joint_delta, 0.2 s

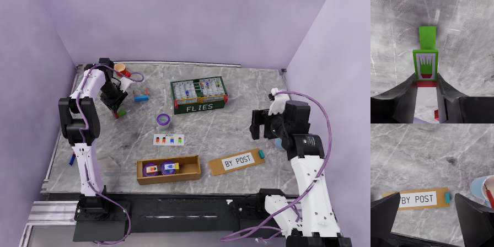R joints -2 50 56 -47 -9 -7, 251 -289 240, 75 14 -64, 18 -98 0, 84. L joints 1 128 109 -65 7 43, 439 316 70, 11 -12 -99, -68 -73 1, 26. Camera -164 16 965, 51 -3 -86, -1 -100 2

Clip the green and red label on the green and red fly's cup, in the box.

L489480569423492437474
